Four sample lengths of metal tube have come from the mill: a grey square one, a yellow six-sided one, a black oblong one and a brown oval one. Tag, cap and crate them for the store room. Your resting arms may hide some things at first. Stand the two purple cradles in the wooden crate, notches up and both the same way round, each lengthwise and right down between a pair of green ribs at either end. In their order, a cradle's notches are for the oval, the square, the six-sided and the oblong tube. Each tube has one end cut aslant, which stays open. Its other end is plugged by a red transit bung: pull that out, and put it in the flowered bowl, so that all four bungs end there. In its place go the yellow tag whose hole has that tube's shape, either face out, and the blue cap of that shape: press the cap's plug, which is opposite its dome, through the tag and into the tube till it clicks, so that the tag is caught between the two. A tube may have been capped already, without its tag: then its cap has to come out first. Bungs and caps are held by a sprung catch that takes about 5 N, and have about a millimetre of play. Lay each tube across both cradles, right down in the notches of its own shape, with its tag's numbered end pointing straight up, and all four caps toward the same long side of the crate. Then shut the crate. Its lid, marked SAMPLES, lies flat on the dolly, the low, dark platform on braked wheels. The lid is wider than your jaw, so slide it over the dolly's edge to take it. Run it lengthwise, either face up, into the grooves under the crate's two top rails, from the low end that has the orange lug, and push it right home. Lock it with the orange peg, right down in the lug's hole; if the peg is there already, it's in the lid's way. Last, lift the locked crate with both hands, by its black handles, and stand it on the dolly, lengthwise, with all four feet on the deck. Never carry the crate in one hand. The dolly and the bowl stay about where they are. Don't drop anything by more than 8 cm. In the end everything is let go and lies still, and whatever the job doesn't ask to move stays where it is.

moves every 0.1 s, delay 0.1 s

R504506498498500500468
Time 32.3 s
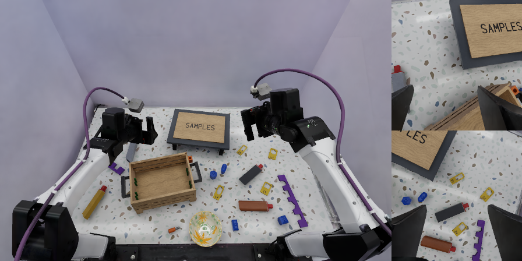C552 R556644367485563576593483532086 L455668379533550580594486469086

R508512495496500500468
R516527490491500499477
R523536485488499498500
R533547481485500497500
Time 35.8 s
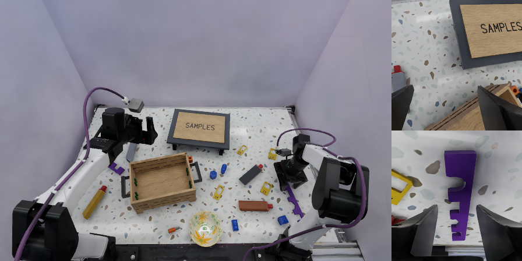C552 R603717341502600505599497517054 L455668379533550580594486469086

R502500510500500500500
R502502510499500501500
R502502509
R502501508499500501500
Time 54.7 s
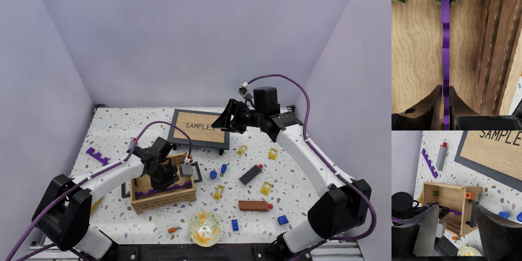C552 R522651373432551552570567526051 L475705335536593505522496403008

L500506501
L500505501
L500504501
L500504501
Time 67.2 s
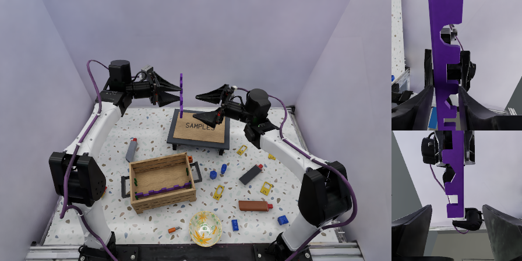C552 R501625373406495535489598485071 L491624388594515532511401513032

L500507504
L500507505
L500508505
L500508505
L500507504
L500507504
L500507504
L500507504
L500507504
L500507504
L500507504
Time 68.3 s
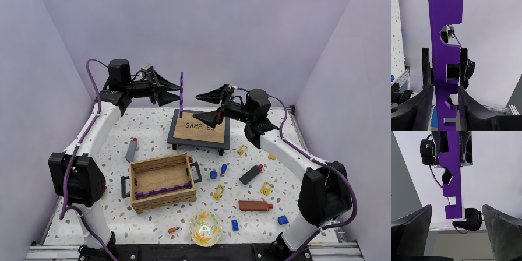C552 R501625373406495535489598485071 L491624387594514531511401511032

L500505503
L499503501
hold
hold
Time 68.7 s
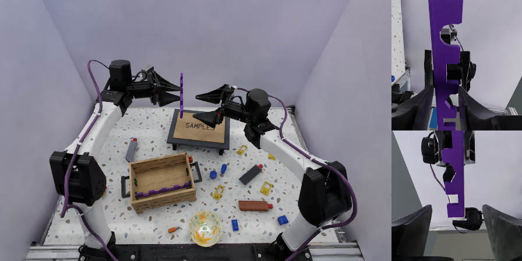C552 R501625373406495535489598485071 L491625388594515532511401513032

hold
R497498501
R494497502501499500500
R487497504501498500500
R483500506500497500500
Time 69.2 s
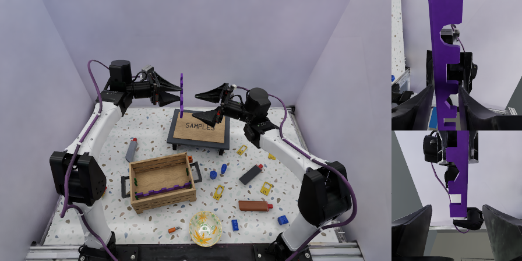C552 R500623373406493534489599487071 L491625388594515532511402513032

R484504507499497500500
R486506507499497500500
R489506506
R490503505
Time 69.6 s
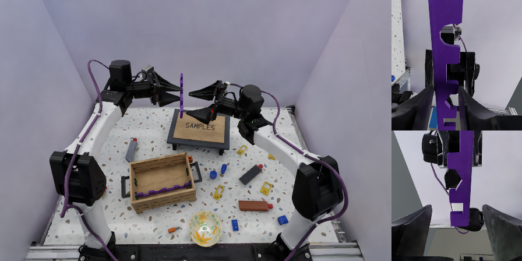C552 R495623375405493531488599488071 L491625388594515532511401513032

R491502503500498500500
R492501503
R493503504
R492504504500499499500
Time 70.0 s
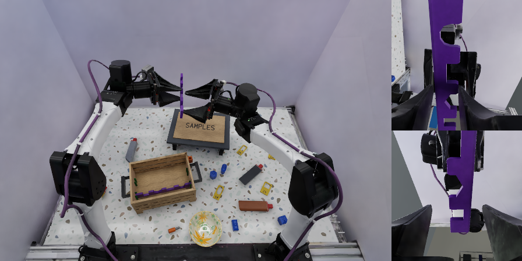C552 R492623375405492529488599488071 L491625388594515532511401513032

R494505503
R496505503
R498506503
R499506503
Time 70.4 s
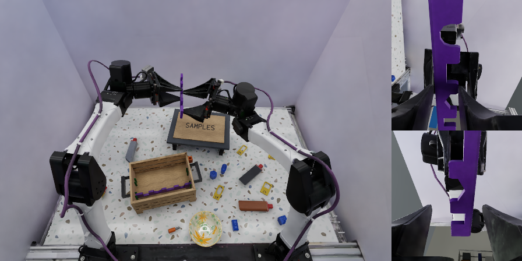C552 R491622375404492528488599489071 L491626388594515532511402513032

R499506503
R499507502
R500505501
R500504501
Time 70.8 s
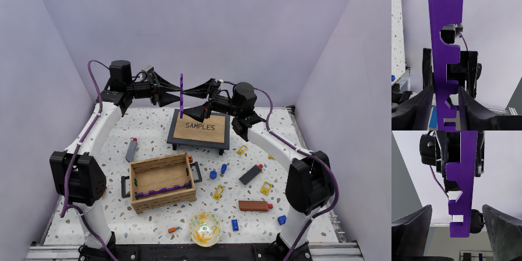C552 R490623376404492528489599488071 L491626388594515532511402513032

R500502500
hold
hold
hold
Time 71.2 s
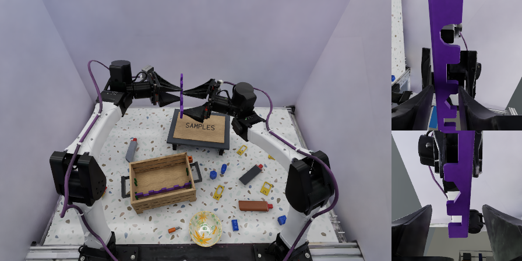C552 R490624376404493528489599488071 L491626388594515532512402513032

R500501500500500500460
R500501500500500500460
R500501500499500500460
R500500500500500501467
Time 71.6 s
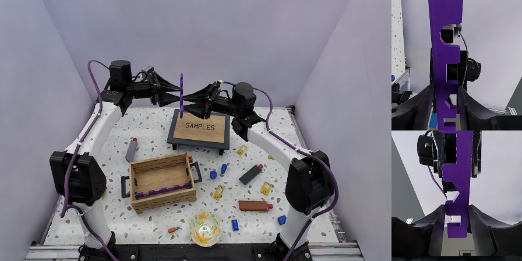C552 R490624376404493528490599488032 L491626388594515532511402513032

R501499500500500501469
R501499500500500501469
R501499500500500501469
hold
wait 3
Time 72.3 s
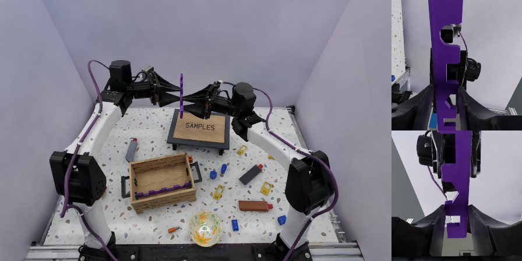C552 R490624376404493528490599488032 L491626388594515532511402513032

hold
hold
hold
hold
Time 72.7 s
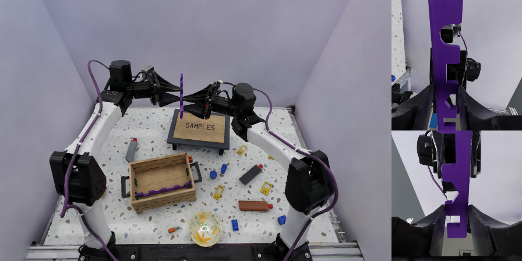C552 R490624376404493528489599488032 L491626388594515532512401513032

L500499500500500500522
L500499500500500500522
L500499500500500500521
hold
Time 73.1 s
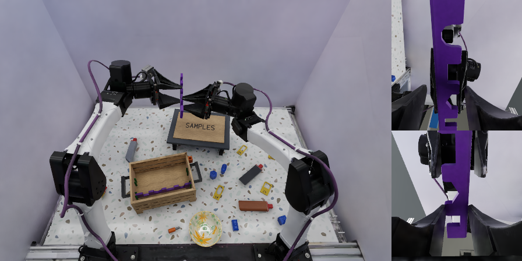C552 R490624376404492528488599488032 L491626388594515532512401513051

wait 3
R502502501 L496499499
R505502502 L492499498
R505512501500499495490 L488500493504503501500
R505522500500499491490 L484501488508505502500
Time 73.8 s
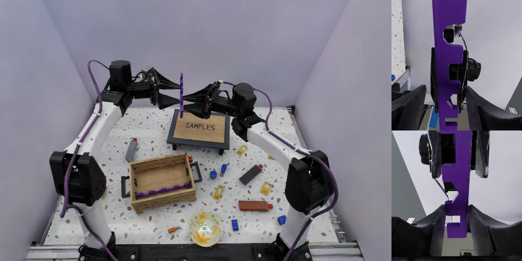C552 R491624376404492528488599488032 L490625388594515531512402513052

R503550492500496480490 L483507479522510505480
R501574484500493471490 L485514471533515507480
R504594462500486462490 L493524467546519511485
R509604442500479457490 L499529466554521512500
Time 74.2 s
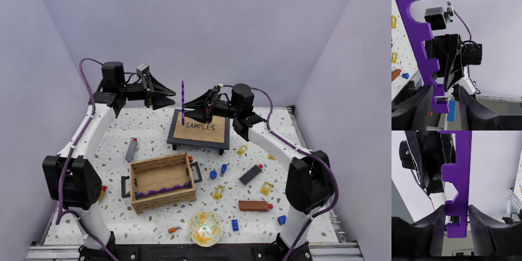C552 R491636376404508526505599488032 L486626382595514527516402493034

R517595422500471459490 L503536466555521513500
R521579406500465464490 L503541466552521513500
R528556398499461471490 L506540463548522513500
R534537395498459477490 L508540459545524513500
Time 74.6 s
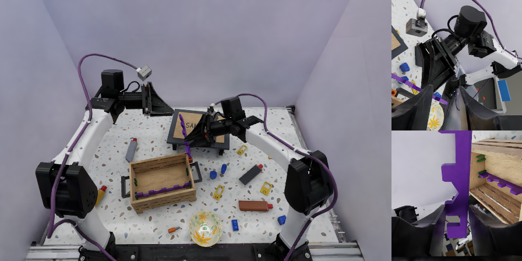C552 R495665359411545504545589492032 L485634373597516517523421444033

R536516401498461484490 L509536460544524512500
R535501408497463490490 L509533461544524511500
R528489425498470495490 L509531466545523511500
R522483439498476498490 L509530470546521512500
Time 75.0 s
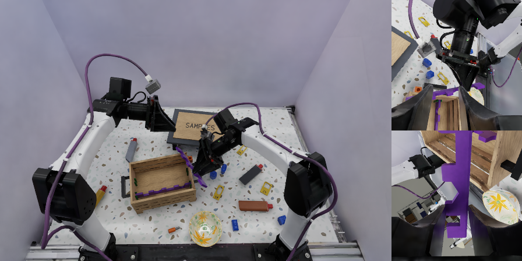C552 R503675334425561474561579508032 L487642362597524505515456412033

R513481458498483501490 L508531474547520514500
R508481471499489502490 L507532476546518515500
R504482481499493502490 L506534475544518516500
R502483486499495503490 L504537473541518517500
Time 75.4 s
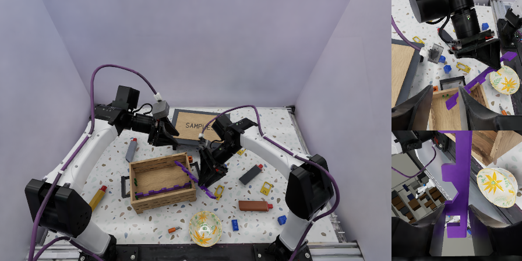C552 R507674324432563463562577516032 L490647353594534499499501400033

R501483488499496503490 L505535475542517517500
R501483489499497503490 L506533479544516517500
R500483489499497503490 L507531478542516515500
R500485490499498503490 L509527478540515513500
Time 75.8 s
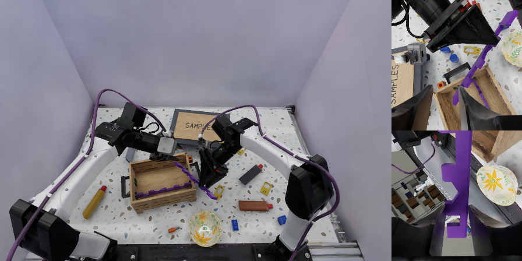C552 R508674323432563461561577518032 L492655342588547499478539410033

R500488492498499503490 L508525476530513510500
R500493495 L508525475522512508500
R499497498 L506522480513509506500
L505520484506506505500
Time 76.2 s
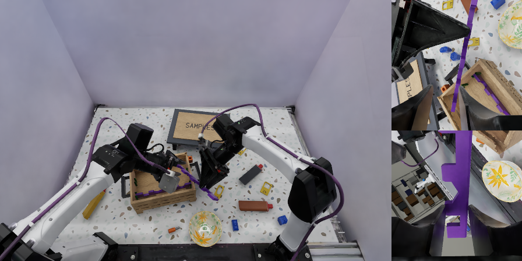C552 R508670321432561460559578519032 L494660330584554501462561430033

L504516492502503504500
R499502501 L503514498501501503500
R500502502 L503512502
R500503502 L502511502
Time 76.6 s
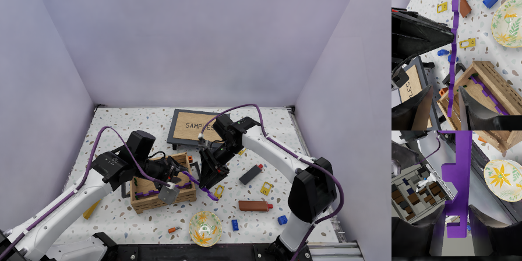C552 R508669320431560459558579518032 L495662327583556500458563435033

R500502502 L503510502
R500503502 L503510501
R500502501 L502510501
R500502501 L502509501
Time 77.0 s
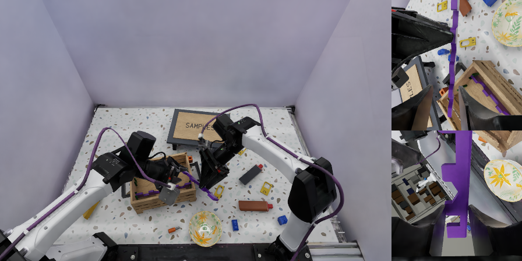C552 R508669320431560459558579518032 L495663327583556501458564435033

R500502501 L501507502
R500502501 L501505501
R500502501 L501502500
R500502501
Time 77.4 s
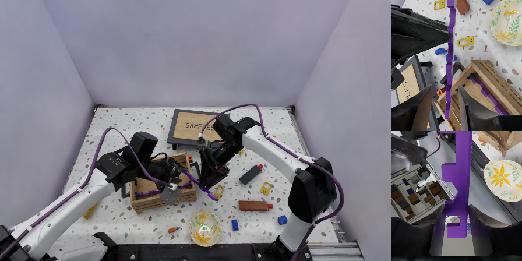C552 R508669320431560460558579518032 L495665327582557500457562435033

R500502501
R500502500
R500502500
R500502500
R500502500
R500502500
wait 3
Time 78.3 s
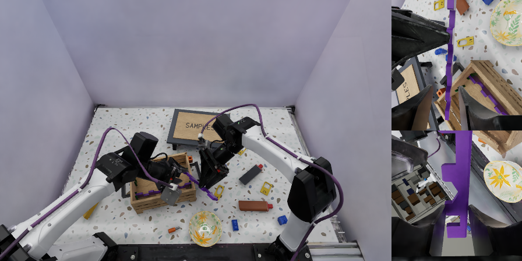C552 R507670321431560460558579518032 L495665327582557500457562435033

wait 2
L503502500499501501500
L506505499498502501500
L510507499497503502500
L512506499497503502500
L512503500498503501500
L511499501499503500500
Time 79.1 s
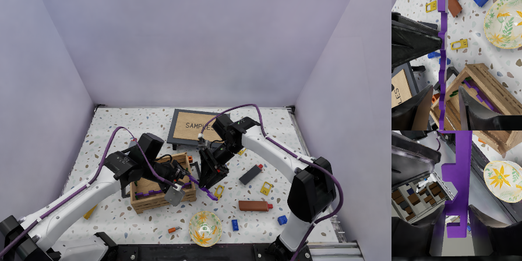C552 R507670321431560460558579518032 L498670326580560495452557433033

L509494503
L510492503501502499500
L510492503
L511493503501502499500
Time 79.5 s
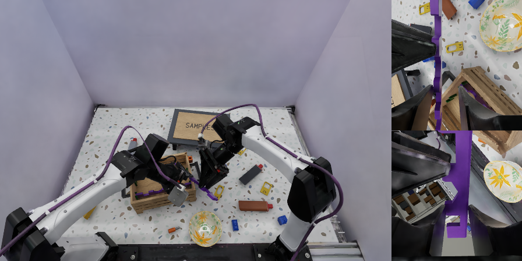C552 R507670321431560460558579518032 L500672326578562491450555433033

L508493503
L505491504
L504489504502500498500
L503488505503500498500
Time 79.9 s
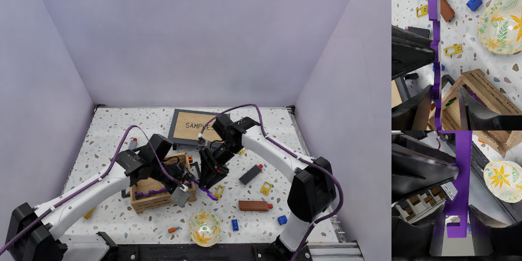C552 R507670321431560460558579518032 L501673325578562489448553433033

L503488505503500498500
L503489504502500498500
L502491503
L501496502
hold
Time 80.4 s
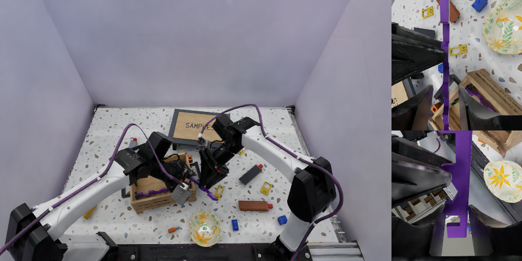C552 R507670321431560460559579518032 L502670326579561491449556435033

hold
hold
hold
hold
L499500499500500500468
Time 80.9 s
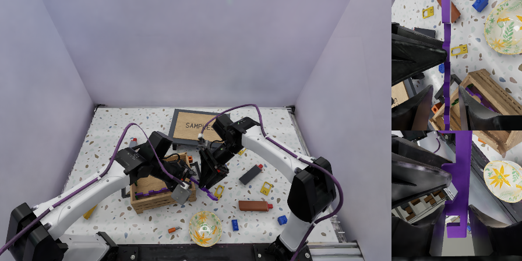C552 R507670321431560460559579518032 L503670327579561491449556434033

L499500499500500500468
L499500499500500500480
L499500500500500500494
L500499500500500500494
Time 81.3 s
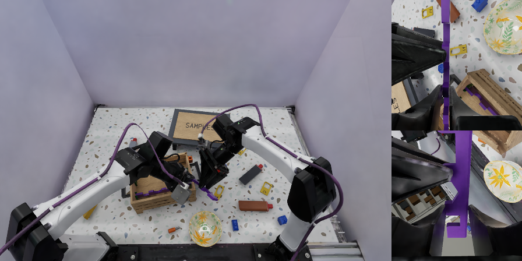C552 R507670321431560460559579518032 L502670326579561490449555434008

L500499500500500500494
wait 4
R500500500501500499521
R500500500500500499521
R501500500501500499520
hold
hold
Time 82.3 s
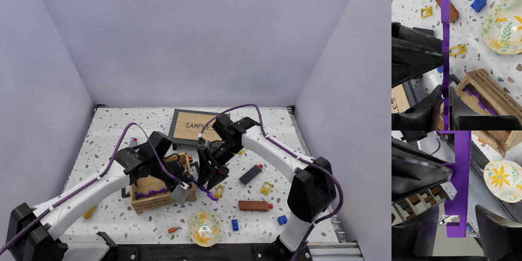C552 R507670321431560460559579518051 L502670326578562490449555434008

hold
hold
R506496500499500499500 L499501501
R511492500497500499500 L497502501
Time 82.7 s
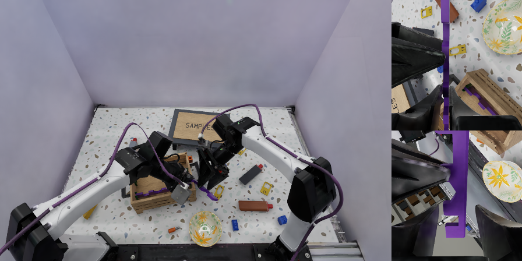C552 R508670321432561460559579518051 L502670326578562490449555434008

R521483506497504498500 L491505501498496503494
R528475512499508499500 L484509500495493506494
R529473512500511499500 L465516499486483517494
R527474507501512499500 L447520499477474526494
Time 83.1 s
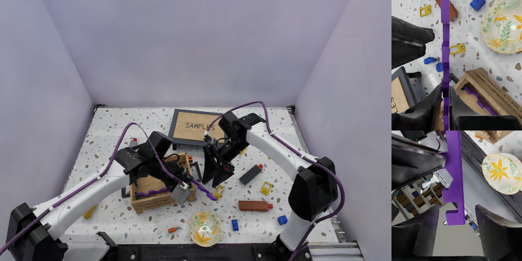C552 R513667324431561462562577511051 L501671326577563491449552432008

R517477498502508500500 L438513511475463531494
R509482495502504500500 L435508522475456533494
R504490494 L442511535480455529494
R502496496 L448515543484457525494
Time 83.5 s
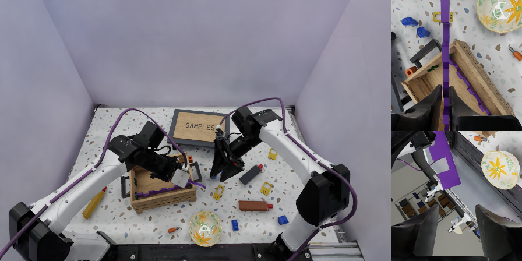C552 R518662325428562469563577507051 L487671333562578500465528411008

R502496497 L455524538486465521494
R502496498 L462529533487471517494
R501496498 L471527521490480513494
R501496498 L479522513492487509494
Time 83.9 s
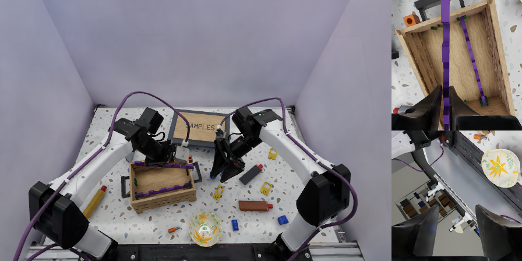C552 R518662325428562469564577507051 L475677346546589507492512401008

R501496499 L487512506495492506494
R501497500 L491505503497495504494
R500497500 L493503500498496503494
L494503498498497503494
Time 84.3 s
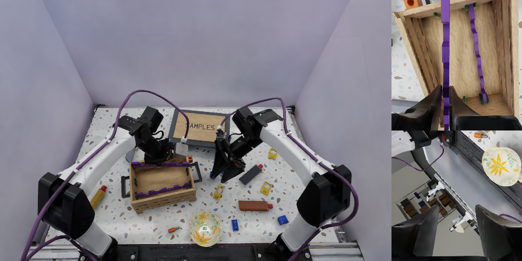C552 R519662325428562469564577506051 L473680349541591507498508400008

L493504498498497503494
L493504498498497502494
L494504498498497502494
L496503498498498502494
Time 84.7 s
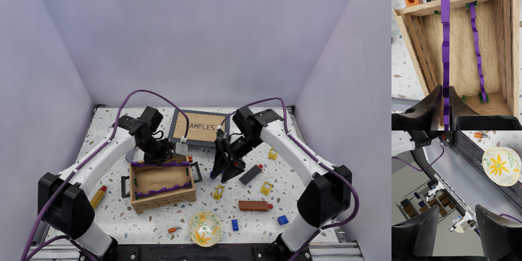C552 R519661324428562469564577506051 L472680349540591507500508400008

L498503497
L499503497
L500502498
L501502499
